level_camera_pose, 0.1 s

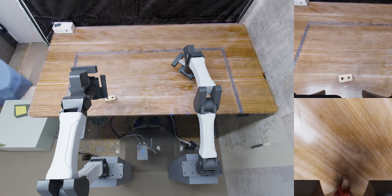R 288 876 551, 14 96 22, 65 -26 71, 21. L -238 673 355, -2 67 75, 100 -2 4, 73. Camera 892, -1 90 43, 100 1 0
R572719388514596522565474571021 L440668339498567575600498504073

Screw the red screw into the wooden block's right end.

R572719388513596524567474569000
